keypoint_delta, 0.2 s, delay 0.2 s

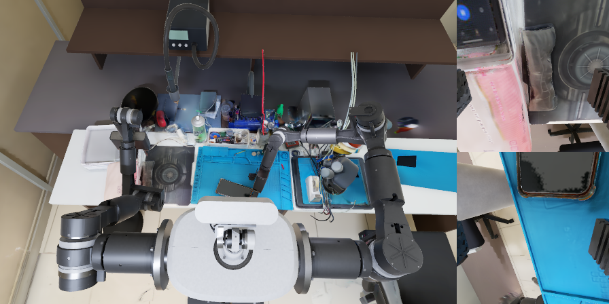R 153 1184 447, -18 91 -38, 31 42 85, 80. L -392 1117 598, 2 100 -2, 100 -2 -3, 80. Camera 1270, 2 88 48, 100 -2 0

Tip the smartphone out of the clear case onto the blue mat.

R500516498512517534488483468 L512503499497499492506500503
